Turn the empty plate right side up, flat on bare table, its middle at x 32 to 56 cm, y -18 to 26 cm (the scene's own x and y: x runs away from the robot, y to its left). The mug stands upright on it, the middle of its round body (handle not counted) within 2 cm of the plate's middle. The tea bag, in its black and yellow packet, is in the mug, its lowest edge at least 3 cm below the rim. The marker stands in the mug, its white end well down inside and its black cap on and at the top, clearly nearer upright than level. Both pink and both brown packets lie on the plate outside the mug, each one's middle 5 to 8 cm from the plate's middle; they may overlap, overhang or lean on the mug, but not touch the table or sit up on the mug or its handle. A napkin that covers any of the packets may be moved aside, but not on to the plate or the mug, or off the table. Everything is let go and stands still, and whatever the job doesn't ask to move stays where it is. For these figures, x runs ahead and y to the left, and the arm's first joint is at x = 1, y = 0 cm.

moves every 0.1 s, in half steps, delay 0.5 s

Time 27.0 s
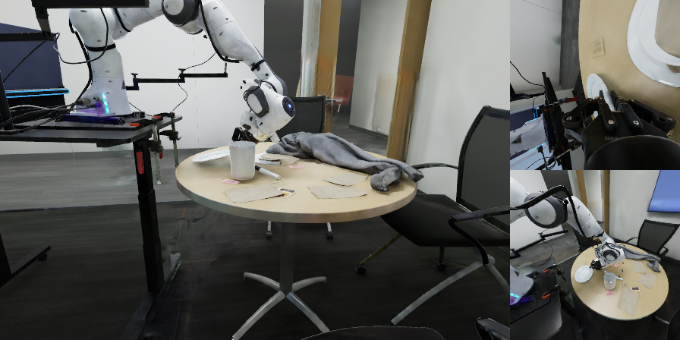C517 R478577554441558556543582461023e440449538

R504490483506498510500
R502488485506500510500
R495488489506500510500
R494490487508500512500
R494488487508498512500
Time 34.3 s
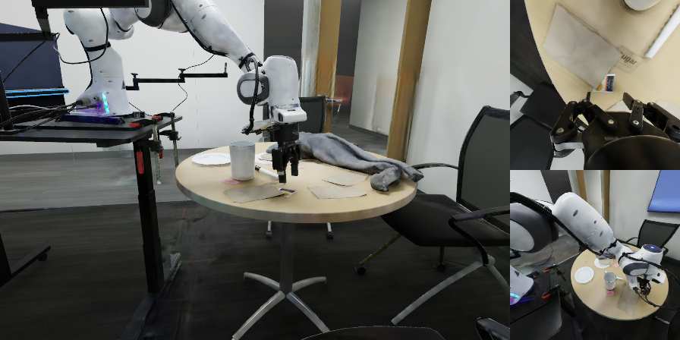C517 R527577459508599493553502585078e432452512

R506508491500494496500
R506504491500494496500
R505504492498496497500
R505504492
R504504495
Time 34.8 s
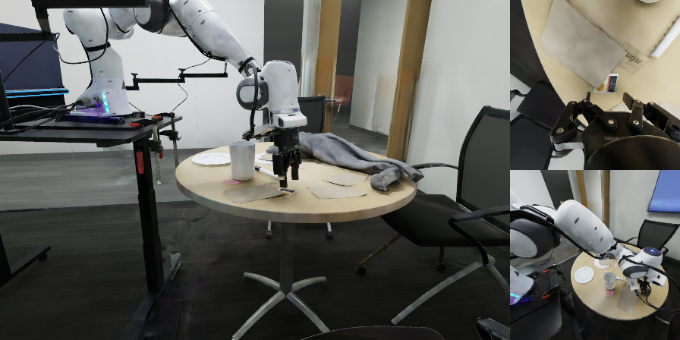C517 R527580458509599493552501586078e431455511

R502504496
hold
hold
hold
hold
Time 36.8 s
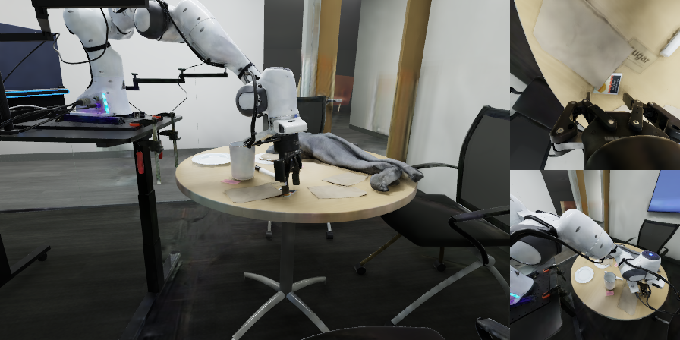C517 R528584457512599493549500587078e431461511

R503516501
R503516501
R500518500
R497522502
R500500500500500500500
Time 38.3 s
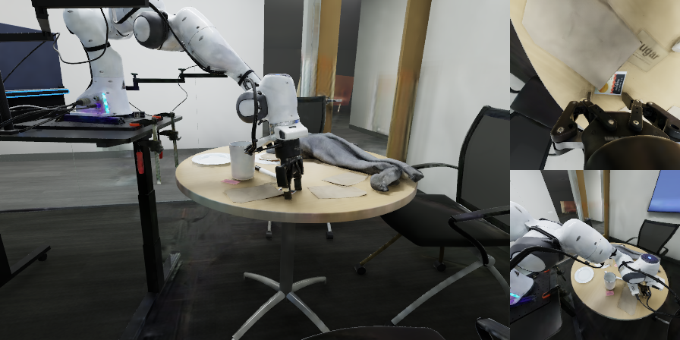C517 R530587455514599491549500587070e430467511

R486510516502500503476
R485510517503500505486
R486510519
R487510517
R487510517
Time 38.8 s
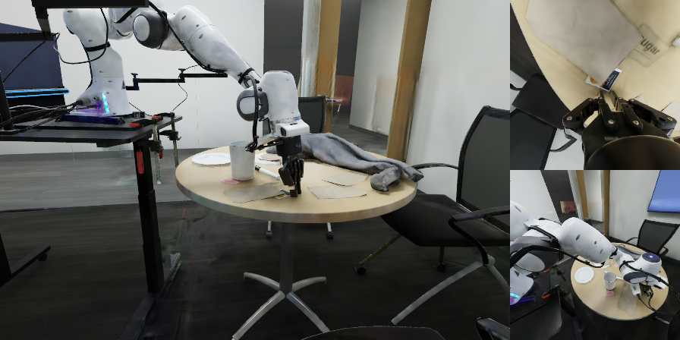C517 R531585454515598490549501587018e430467511

R487510517
R487510517
R487510517
R487510517
R486510516
R486510516
R487510517
R487510517
R486510516
R487510517
R487510517
R487510517
R487510517
R487506517
R487502517
R486492516505500504514
R488482515
R478472514504498507507
R468460509504498507500
R446450508505496508505
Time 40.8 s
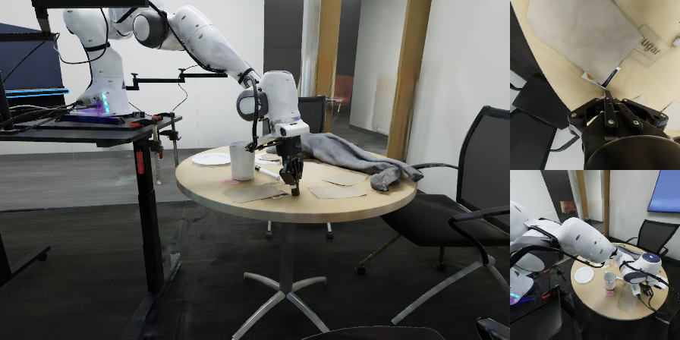C517 R531585453515598490549501587000e430466511

R426442507506494510511
R404446509509492514522
R389450511509492514513
R394458515507492515512
R390468520506492513515
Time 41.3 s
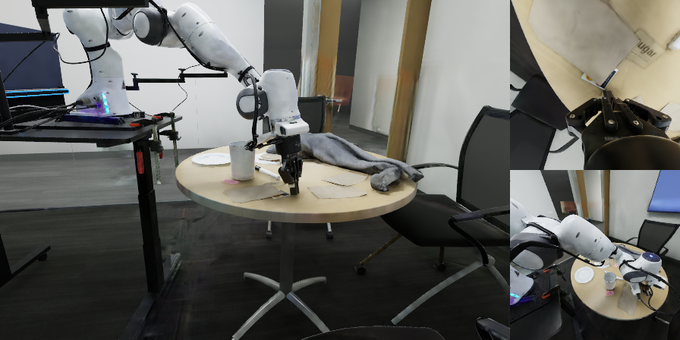C517 R530584454514599492549500587010e430463510

R389474523506492513513
R391480522508492512510
R416480520505494508500
R425480517504494507509
R436480515503494505509
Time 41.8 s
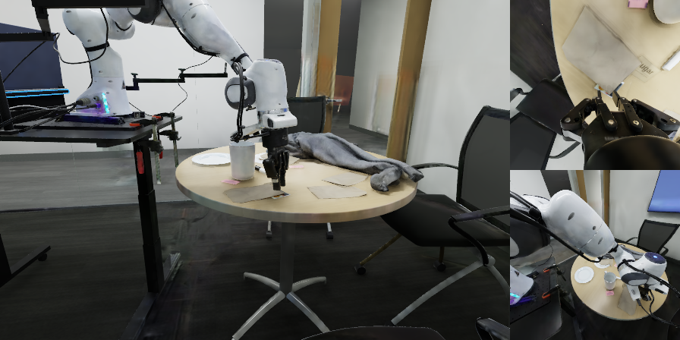C517 R517578453509600495545500589034e428448507

R438482514503494505509
R444482512502496506500
R456480509
R462480507
R467482507502498503500
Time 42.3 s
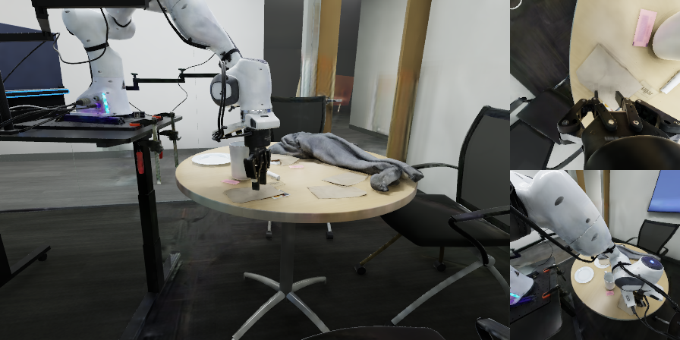C517 R503579454503600499541500591055e426439504

R465484505
R464486504
R467484504
R473486505
R477486505
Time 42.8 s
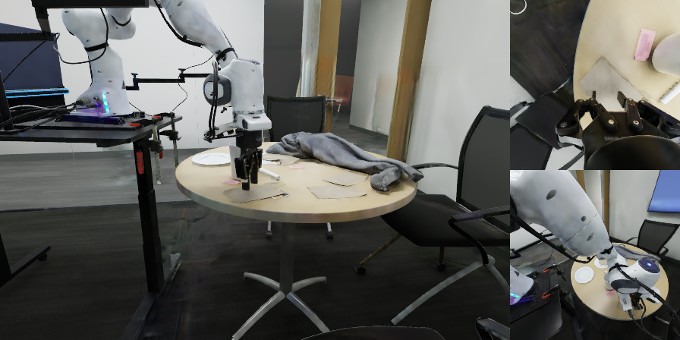C517 R497579455501600500539500592055e424436503

R483486506
R484484505
R486482504
R486482504
R488482503
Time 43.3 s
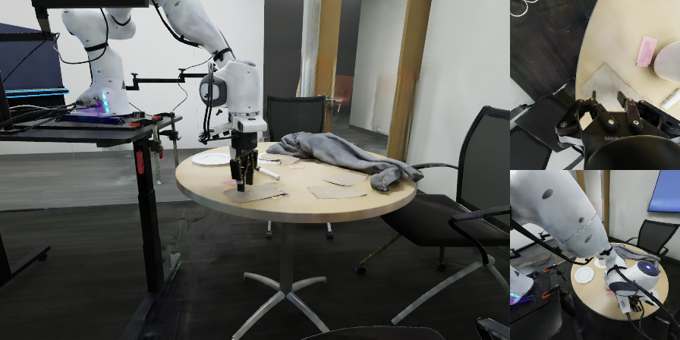C517 R494580455500600501539499592055e423435503

R488482503
R488482503
R490486504
R494490502
R497496502
hold
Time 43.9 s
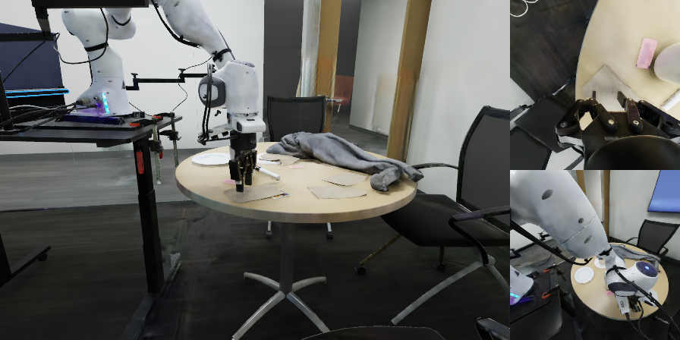C517 R493580455500600501539499592055e423435502

R502504499
R503506498
R503504498
R503504498
R503504498
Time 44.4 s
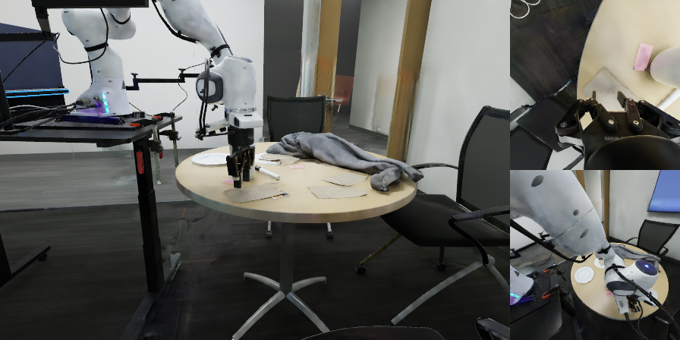C517 R491578456499600501539499592055e422432503

R503504498
R503504498
R503504498
R503504498
R503504498
R503504498
R503504498
R503504498
R503504498
R503502498
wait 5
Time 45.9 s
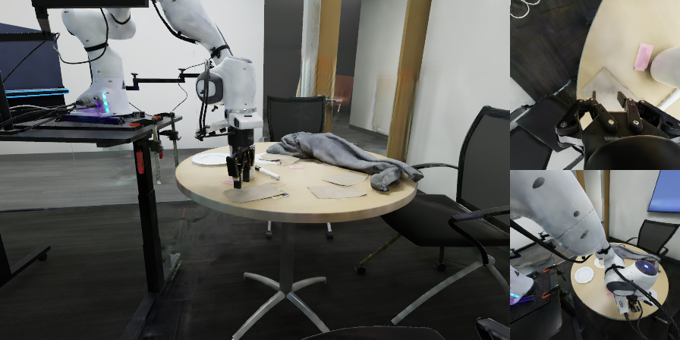C517 R491578456500600501539499592055e422432503

R498506501
R498512501
R500514500
R502518499
R503520498497498499500
R503518498
R503520498
R503520498
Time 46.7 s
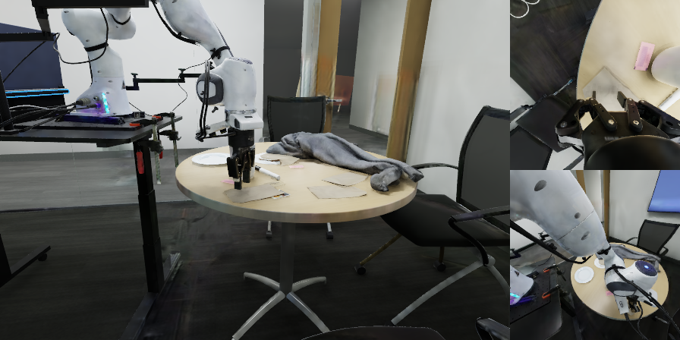C517 R492579456500600501539499592055e423433502

R503518498
R502516496
R502516496
R502514496
R502514496
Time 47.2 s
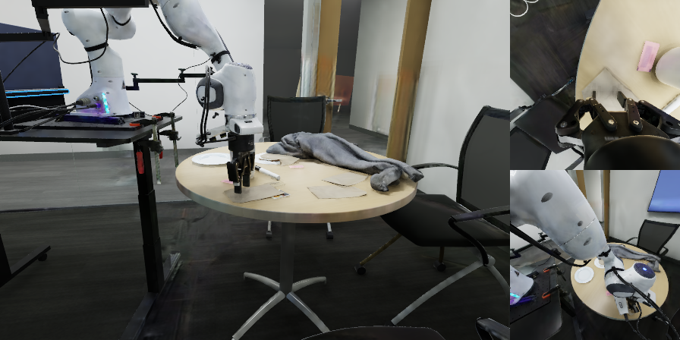C517 R492582456500600501538499592055e423435502

R502514496
R501516497
R501518497
R501520497
R499524498
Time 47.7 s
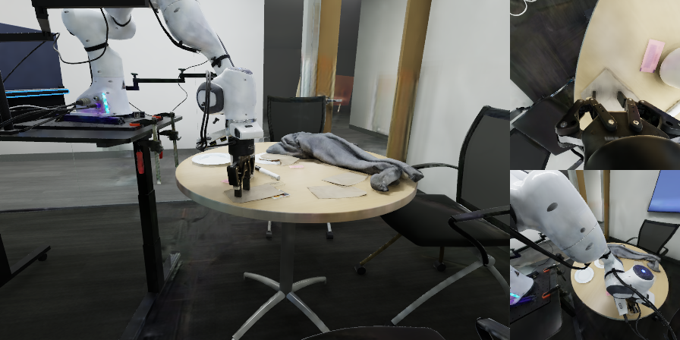C517 R492585456500600501538499592055e424438502

R500500500
hold
hold
hold
hold
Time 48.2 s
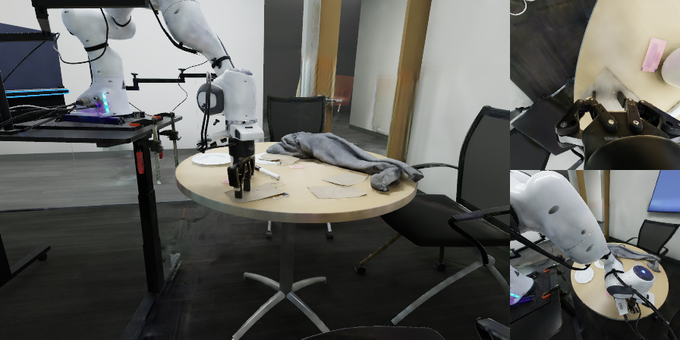C517 R492586456500600501538499592055e424438502

R498504501
R498506501
R497510499
R494514502500504500500
R491516501500506500500
R482518505501514502500
R474518507501520502500
R461518513501530502500
R448516519501536502500
R434514523501542502500
R422512530503546505500
R413510534504546507500
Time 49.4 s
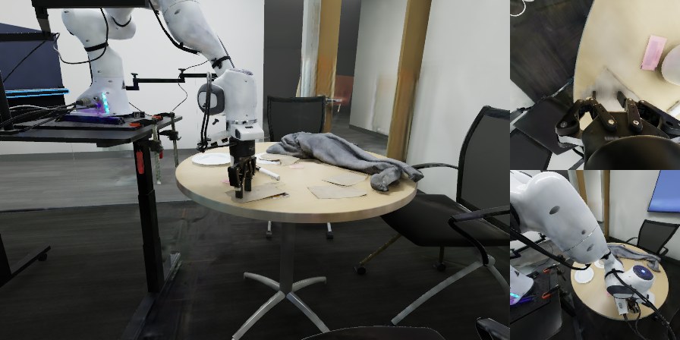C517 R492586456500600500541500591055e424438502

R409508536505546508500
R422506533504534507500
R426506533504530507500
R430504532504528507500
R434504530504528507500
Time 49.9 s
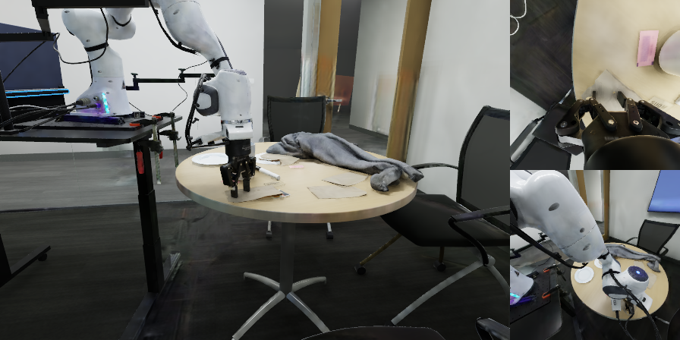C517 R490586456503600499560499580055e424436503

R442502528506522506500
R445502525506520506500
R447502524506520506500
R448502523503520505500
R455502522503516505500
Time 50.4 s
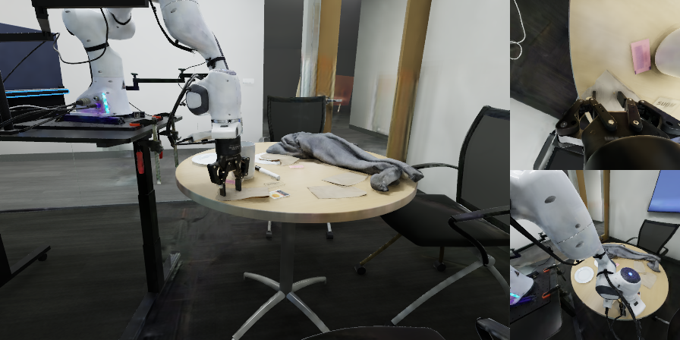C517 R482586459502600498576500565055e424432505

R457500522503514505500
R459500521503512505500
R462500519503508505500
R466500517505506504500
R469500518505504504500
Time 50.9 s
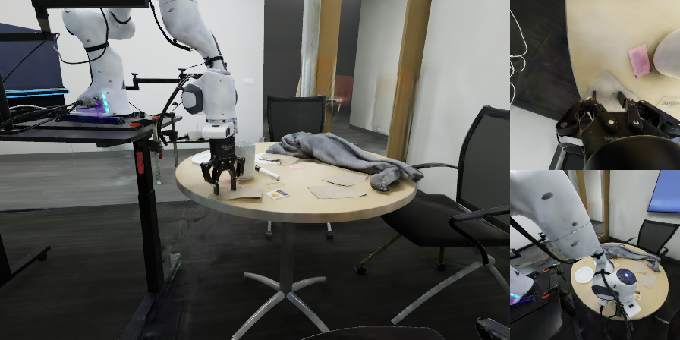C517 R478586460501600499582499557055e424430506

R470502517505504504500
R500500500500500500500
hold
hold
hold
